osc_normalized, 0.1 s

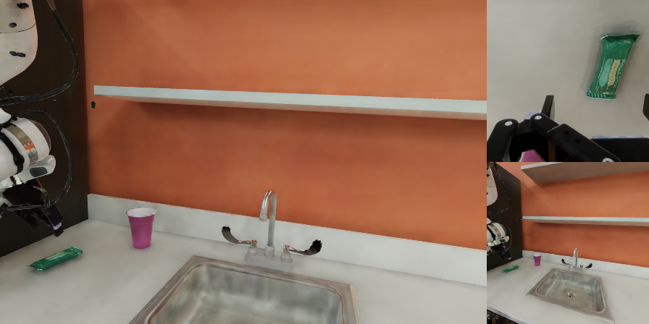R 487 315 122, 38 -6 -92, 13 99 -1, 87. Camera -87 -350 458, 96 24 -17, 25 -97 5

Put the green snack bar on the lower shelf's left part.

[0.016, 0.024, -0.031, -0.002, -0.010, -0.002, -1.00]
